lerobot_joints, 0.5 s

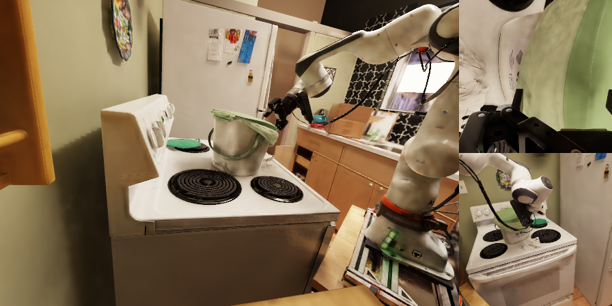R joints 2 -8 -14 -129 52 111 -24, 514 69 194, 13 74 -66, 16 64 75, 88. Camera 100 811 305, 61 -73 -30, -73 -67 13
{"j1.pos": 1.7, "j2.pos": -8.0, "j3.pos": -13.6, "j4.pos": -128.9, "j5.pos": 52.1, "j6.pos": 110.7, "j7.pos": -24.3, "grip.pos": 100}

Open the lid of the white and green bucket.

{"j1.pos": 1.6, "j2.pos": -2.4, "j3.pos": -15.3, "j4.pos": -125.3, "j5.pos": 61.5, "j6.pos": 105.9, "j7.pos": -31.8, "grip.pos": 100}
